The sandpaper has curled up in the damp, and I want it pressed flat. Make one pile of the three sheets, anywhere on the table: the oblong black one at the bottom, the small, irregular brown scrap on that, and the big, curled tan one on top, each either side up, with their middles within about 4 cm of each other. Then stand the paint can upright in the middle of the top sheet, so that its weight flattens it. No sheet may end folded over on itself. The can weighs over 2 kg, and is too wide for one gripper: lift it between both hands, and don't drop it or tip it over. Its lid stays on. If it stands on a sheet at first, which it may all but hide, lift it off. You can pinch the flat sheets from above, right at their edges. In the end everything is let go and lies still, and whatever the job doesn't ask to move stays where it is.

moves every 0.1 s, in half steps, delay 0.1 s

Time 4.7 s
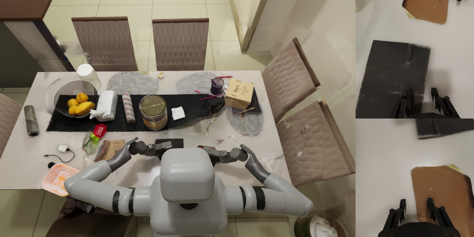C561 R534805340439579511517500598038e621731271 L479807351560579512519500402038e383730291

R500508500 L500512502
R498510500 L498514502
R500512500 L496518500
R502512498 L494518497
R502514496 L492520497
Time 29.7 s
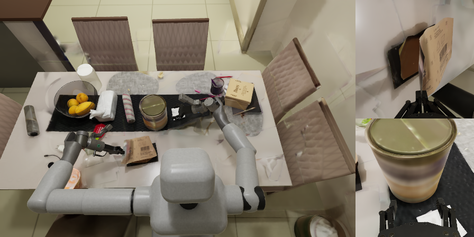C561 R485778412414550512514500599071e575734332 L416783345563578502578437501002e373698274

hold
hold
hold
hold
hold
L506506497500498504540
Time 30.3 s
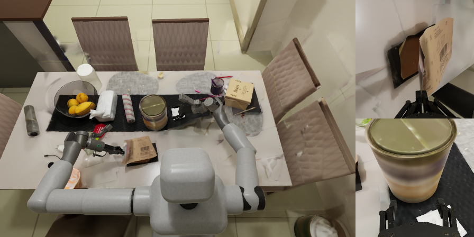C561 R485778412414550512514500599071e575734332 L416783345563578502578437501002e373698274

L515512494499498510540
L532526488498498518540
L542536485497500526540
L534546488498500530529
L521552491498502530516
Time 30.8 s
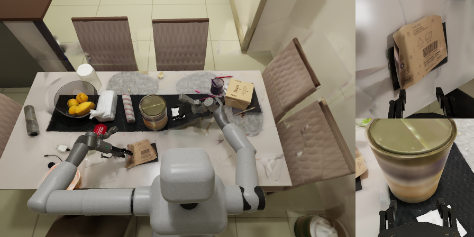C561 R485778412414550512514500599071e575734332 L421789343550587502587450505061e373699274

L507552493499502528500
L501548494499502526500e502498532
L497538496499500522460e503508523
L500528496498500516460
L502516498499500508468
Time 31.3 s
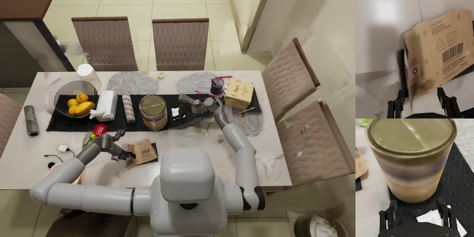C561 R485778412414550512514500599071e575734332 L421800342528596501596472505050e374697280

L504506502500500502488
L500494502
L496484501
L489460505504502500500e496512469
L487442508
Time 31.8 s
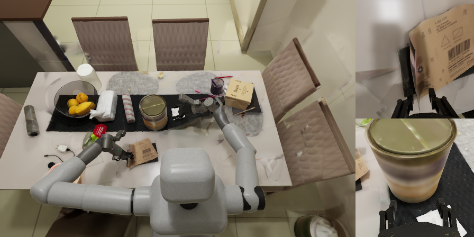C561 R485778412414550512514500599071e575734332 L420799342526597500597474504029e374697280

L490444519512508499540
L490452529518516500540
L497464540524522501532
L500474546528526501513
L505478545528526499500
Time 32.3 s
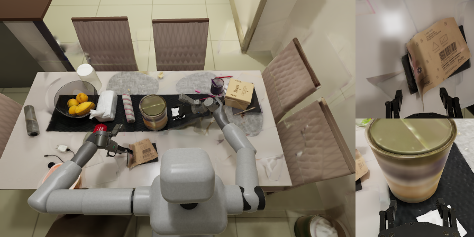C561 R485778412414550512514500599071e575734332 L417788348525596511596476488069e373699273

L503478545526526499500
L502478547528526499500
L502478549530526500500
L502478547528526499500
L502478547528526499500
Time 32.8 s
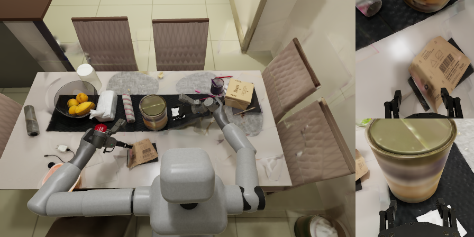C561 R485778412414550512514500599071e575734332 L417783361529591528589485457071e373700271

L502478549530526500500
L500480546528526499500
L504484547527526495500
L506488551525526493500
L513498556520526486500
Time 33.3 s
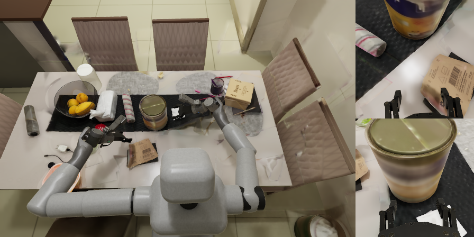C561 R485778412414550512514500599071e575734332 L417778372538582542577497437071e373699272

L519504561516528482500
L518510563517528480500
L518512563517526480500
L517514559512526481500e518516583
L516512552512524483500e521526577
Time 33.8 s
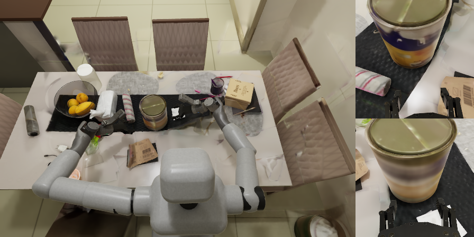C561 R485778412414550512514500599071e575734332 L424778390564565541557497418071e376697289

L511512542510516485500
L508512531507512489500
L510506530507512491500
L511506526505512493500
L508504519505510495500
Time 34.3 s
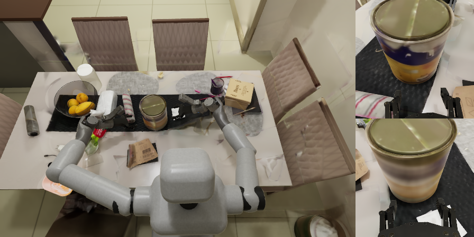C561 R485778412414550512514500599071e575734332 L426779398574555538547497412071e380701302

L506504517505508495500
L507502511504506497500
L507504511502504496500
L507502511503506494500
L508502513505508495500
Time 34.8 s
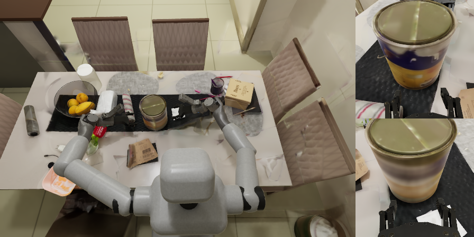C561 R485778412414550512514500599071e575734332 L427779402578551535542498409071e383704308

L507504511504506497500
L503502504
hold
hold
hold
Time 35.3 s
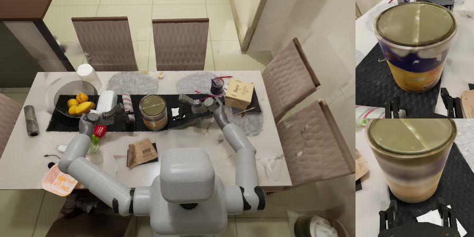C561 R485778412414550512514500599071e575734332 L428780403580549534540499408071e385706311

hold
hold
hold
R482502498499500508500 L517502510503500494500
R464502498500500514500 L532502520503500490500
R472502499501500510500 L527506513503500494500
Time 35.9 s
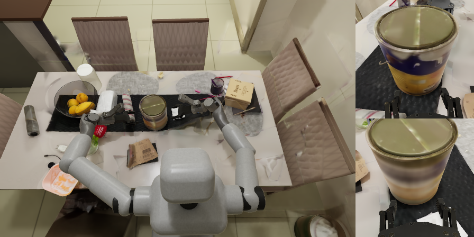C561 R483778412413547511513500599071e574734332 L430779405582546535540499408071e386707312

R478502499501500508500 L521504511503500494500
R478500501501502510500 L519502512503500494500
R474502499499502510500 L523504513503500494500
R482502500499500506500 L517502510
R488500502499500506500 L511502505501500494500
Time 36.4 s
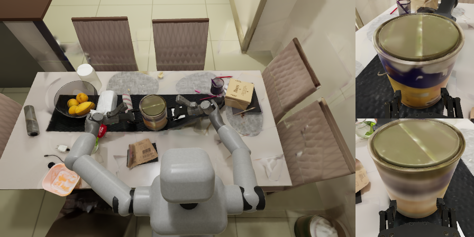C561 R477778412409541512513500599071e569736332 L436780408584541535539499408071e389710315

R490498503501502508500 L509500507503500492500
R492496503501502506500 L508504503
R492500501 L508502503
R492498501 L508498501
R490494497 L510498501
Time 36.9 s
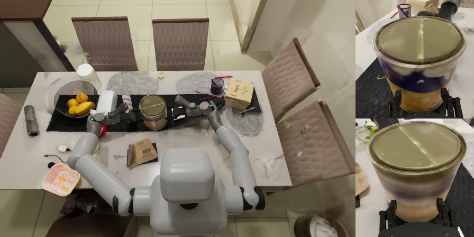C561 R475779412408537512513500599071e567737332 L437780409585538536539499408071e390712316

R489494495500498502500 L512496499500502500500
R487492492 L512496501
R489492493 L512496501
R489492493 L512496501
R489492495 L512496501
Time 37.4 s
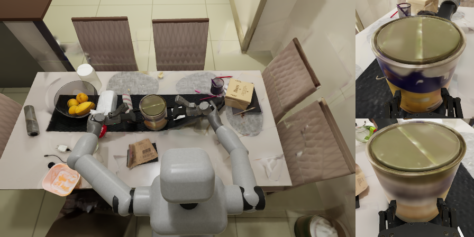C561 R475779412408538513514501599072e567737332 L438780409585538536539499408072e390712316

R489492495 L512496501
R489492495 L512496501
R489492495 L512496501
R489492493 L510496501
R489492493 L510496501
R489492495 L510496501
R489492495 L510496501
R489492493 L510496501
R489492493 L510496501
R489492495 L510496501
R481488492501496504492 L518492500500504496493
R473484487501494506492 L526490499500506496493
R468474480503492506494 L536484498503506494494
R461464473503490508500 L545476497505506493495
R458450463505490511500 L556464491505508491495
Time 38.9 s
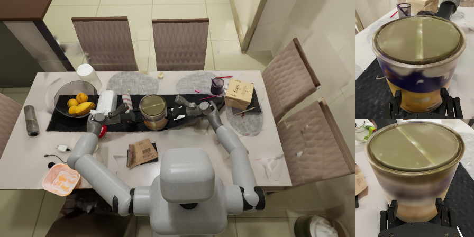C561 R475778413408538513514500599068e567737332 L438780409585538536539499408070e390712316

R454438452504488513500 L564454486507510491495
R463434437504486515507 L568450470507510491506
R500500500500500500500 L500500500500500500500
R500500500 L500500500500500500500
R495488491 L491504495
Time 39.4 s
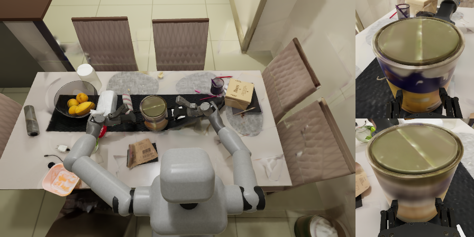C561 R476777411409538513514500599067e570738330 L438780407585538536539500408066e388710313

R495490491 L491502495
R495494495 L494500501
R495494495 L494502501
R495494495 L494502499
R497504496501500504514 L493502505500502500514
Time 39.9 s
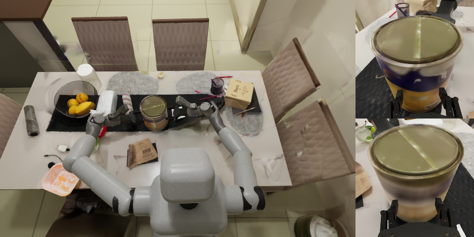C561 R476776410409538513514500599066e571738330 L438780406585539536539499408066e388710313

R500512496500500504506 L494504513500504500507
R504534497498500498500 L497528510500502504505
R506552499497502494500 L498548502499500506500
R504562499497502492500 L499558496497500508500
R502560500499500492500 L500558498495500507500
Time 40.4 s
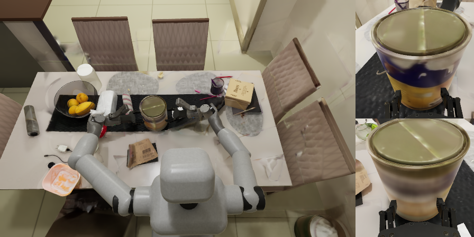C561 R476782409409538513514500599071e569739330 L437785407584541535538500408071e391713316

R498546502499500492500 L504542500
R496532501499500494500 L506530501
R494516501 L508516501
R494510499 L510506501
R492504497 L514500502
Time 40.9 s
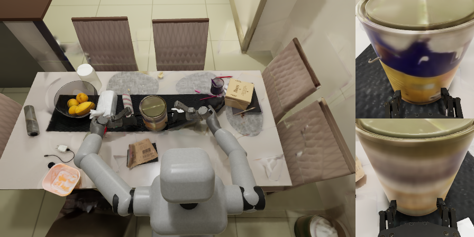C561 R475790410410542513515500599072e565739331 L437793407583544534538499408072e394717319

R489500495 L516498502
R485498490500498502500 L520494500500504498500
R481494488502496502500 L522490503
R477490487501494504500 L526488505502504496500
R472486484501494504500 L530486506503504494500
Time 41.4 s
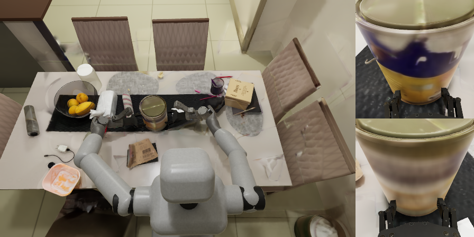C561 R475790410410542514515500599073e565739330 L438794407583545533538499407073e394717319

R476486481500494504500 L532486502503504494500
R479486477501494504500 L534486498503504494500
R484486470501494504500 L539486491503504494500
R486486464501494504500 L540484485503504494500
R487488462500492504500 L540484483503504494500
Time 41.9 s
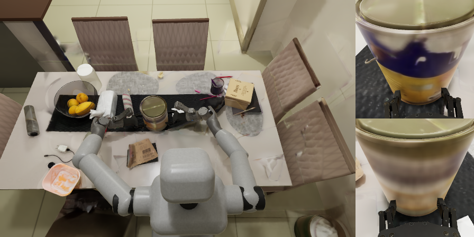C561 R476789409411542515516499599073e568741329 L439794406582545535539500408073e392716317

R489490462500492504500 L543486481503506494500
R490494465500494504500 L545488479501508494500
R491496475 L547486482501510494500
R493496479 L549488478501510494500
R495496477 L552490474501510494500
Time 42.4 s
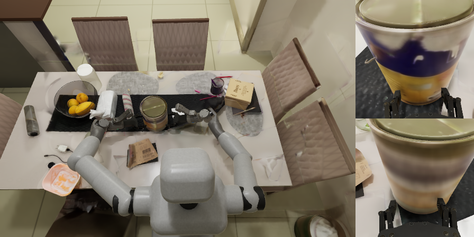C561 R477788404410541514514499599073e572743326 L439793405581545537541501409073e390714315

R495496475 L554490472499512494500
R494498481 L552492474499512494500
R492498487 L551494476499512496500e500508498
R489498491 L549496476499512496500
R489498491 L549496478497512492500
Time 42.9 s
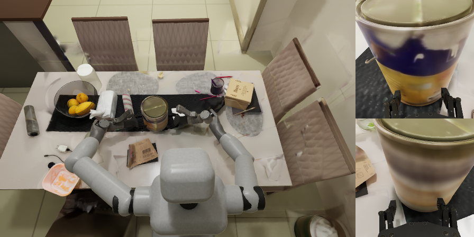C561 R477788402410541513514499599073e574744325 L439792404581545539542503409073e388713313

R489498491 L549498478497512492500
R489496491 L549498478499514494500
R489496491 L549498478499514496500
R489498491 L549498480499514496500
R489498491 L549498480499514494500
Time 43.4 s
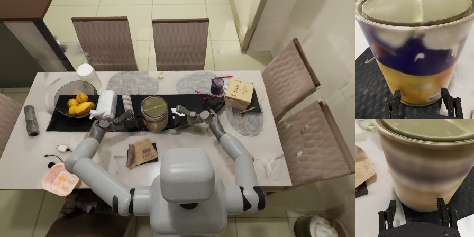C561 R477788402410541513514499599073e574744325 L439792404581544539542502409073e388713312

R489498491 L549498478499512494500
R489498491 L549498478499512494500
R489496491 L549498478499512494500
R489496491 L549498478499514494500
R489498491 L549498478499514494500
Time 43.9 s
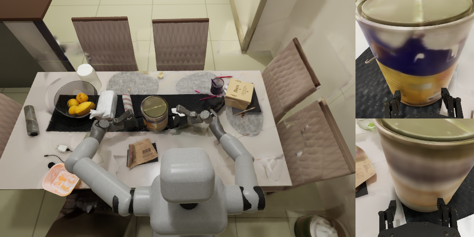C561 R477788402410541513514499599073e574744325 L439792404581544539542502409073e388714312

R500500500500500500500 L500500500500500500500
hold
L501500504
L501500512
L501500512
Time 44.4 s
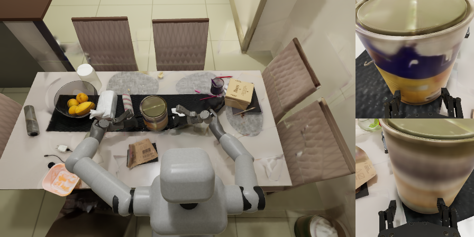C561 R477788402409540513514499599073e574744325 L439792405581545538542501409073e388714313

L501500504
hold
hold
R510496501 L496494498
R516490504 L491486495
R519474512501500506500 L487466494503498490500
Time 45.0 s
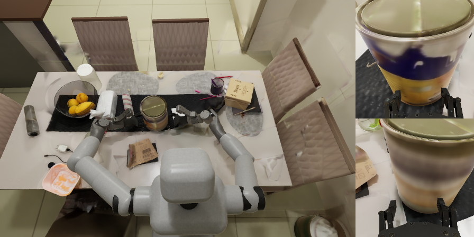C561 R478788402409540513513499599073e574743325 L439791405582544538541501409073e389714314

R515460522500500514500 L486448498508494481500
R508448535501502522500 L490440501511490475500
R497444540501502526500 L496442500512490471500
R492454531501500522500 L500456498509494479500
R495466528500502516500 L500476498506496487500
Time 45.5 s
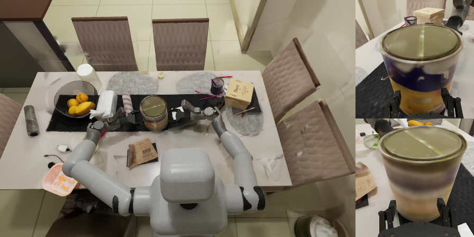C561 R479776408404524512512500599073e572742327 L437777406586523546547500412073e386714309

R498484516501502508500 L498488500503498494500
R499494508
R502498502
R502496502
R502496502
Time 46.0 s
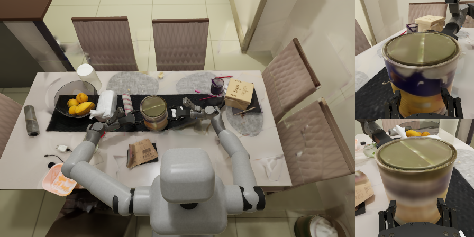C561 R479775409403521513513501599073e569741329 L438775406586520547548500412073e385715308

hold
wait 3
Le496524481
Le496550465
Le501564460
Le507568461
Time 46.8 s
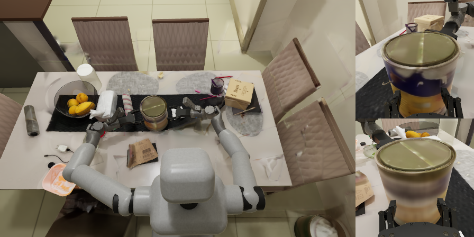C561 R479774410403520513513500599073e569741329 L438774406586520546547501412073e385720305

L497516492e515574462
L494532485492498503500e523586459
L492536483492498503500e535598458
L488536482489498505500e548610458
L482540482489496505500e560620457
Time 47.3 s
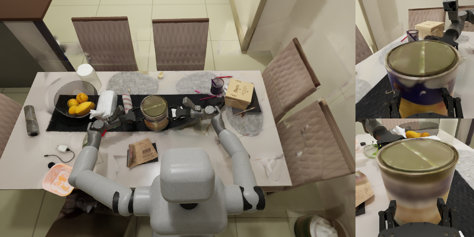C561 R479774410403520513513500599073e569741329 L440770408587517546546503411073e387729301

L474542483489494505500e553606460
L464544483489492505500e547592461
L458546481487490504500e539576462
L456548480487490504500e530562465
L456550480487490504500
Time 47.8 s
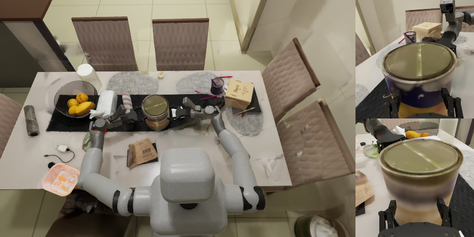C561 R479774410403520513513500599073e569741329 L443769408588516544544504410073e392738300

L458550481487490504500
L460554479485492508500e507524475
L464554479487492508500e507522477
L466550482487492506500
L462554481487492508500
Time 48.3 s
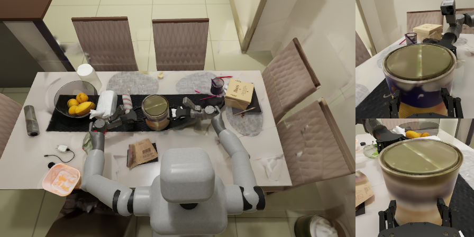C561 R479774410403520513513500599073e569741329 L442769408588515545545503411073e394741299

L462552481487492508500
L469538486491494505500
L479518493496496503500
L488508499
L494506499
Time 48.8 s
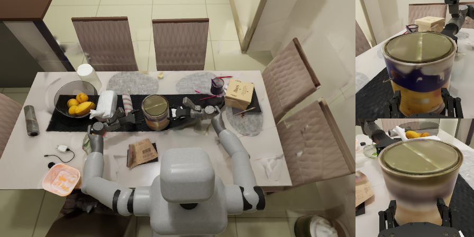C561 R479774410403520513513500599073e569741329 L438775406586520547548500412073e394743296

L496502500
hold
hold
Re479518489
Re456532478
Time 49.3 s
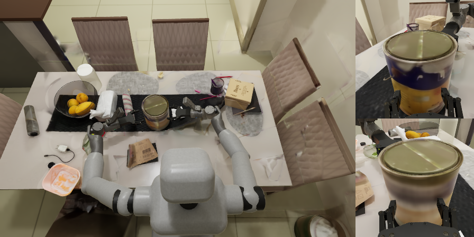C561 R479775410403521513513500599073e568741328 L437775406586521547548500412073e394743296

R494494501497502506500e439536474
R498494502498502504500e430528477
R497498496493502505500e422522478
R492506485491498505500
R488512480492498503500
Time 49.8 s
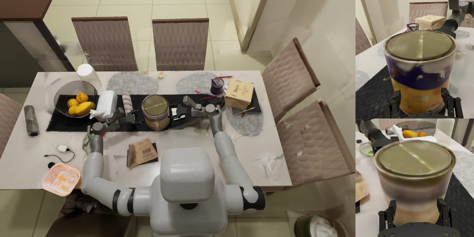C561 R480773412403521515514497599073e559746325 L437775406586521547548500412073e394743296

R494516483494498499500e461510487
R497510490e465508492
hold
R500504496
R500504496
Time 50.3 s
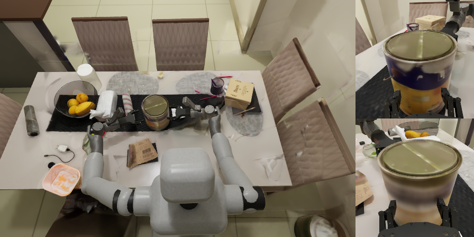C561 R479774410403521513513500599073e555747324 L437775406586521547548500412073e394743296

R500504498
hold
hold
hold
hold
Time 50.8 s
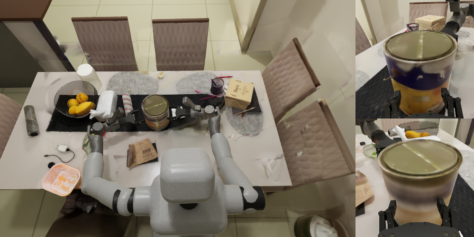C561 R479774410403521513513500599073e553748324 L437775406586521547548500412073e394743296

hold
R503502504500502502500 L512502503
R505502509500504502500 L520502504
R506500513 L524502505
R501498510e519494506 L520502504
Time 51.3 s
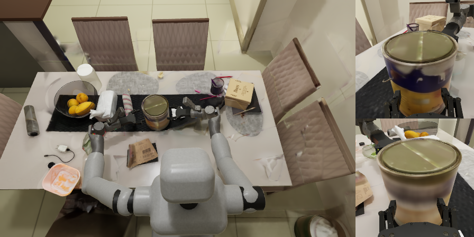C561 R479775410403520514514501599073e554747324 L439775406586521547548500412073e394743296

R495496507e521494507 L515502506e494492503
R496508501 L511500505e491488505
R494504503 L507498505
R492498501 L507496505
R490496497e516498502 L510494503
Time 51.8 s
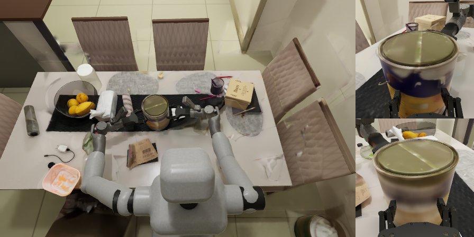C561 R478775412403520515516501599073e556746325 L442776407586521547548499412073e394742297

R489496495e520496504 L510496501
R489502491 L512496499
R491500491 L512496499
R491500493 L510496499e497494506
R491500493 L510496499e499494508
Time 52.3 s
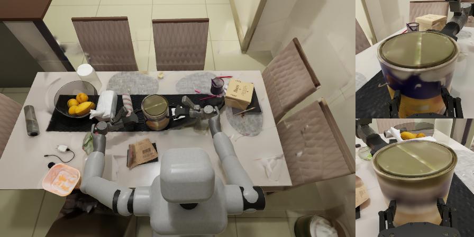C561 R478774412403520516517501599073e558746325 L442776407585522548549499413073e394742297

R491500493 L510496499
R491500493 L510496501
R491500493 L510496501
R491498493 L510494501
R491498493 L510494501
R491500491 L510496501
R491500491 L510496501
R491500493 L510494501
R491500493 L510494501
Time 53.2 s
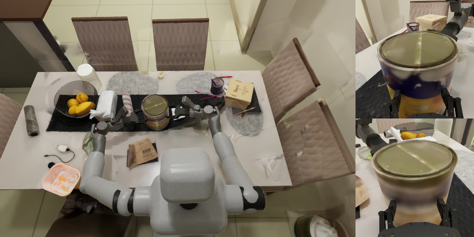C561 R478774412403520516517501599073e559746325 L442776407585522548549499413073e393741297

R491498493 L510494501
R501502494 L500498500
R510506497 L490500501
R519518496499500492500 L482514496499500506500
R526530499498504486500 L479528493495498511500
R531546512497510477500e537502494 L469542504490494519500
R533556526495514473500e532494502 L463556520487492525500e494480517
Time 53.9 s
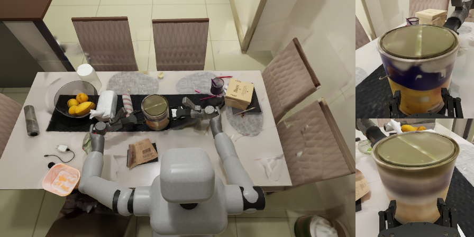C561 R481778412405526517518502598073e560747325 L439780406584528547549500413073e393740297

R524540519498508480500 L473532519492494515500
R518528530498512484500 L472526531492492513500
R523536543496520481500 L464534544490488515500
R519530541496516483500 L472528545492490513500
R511522544498518488500 L479520552495490509500
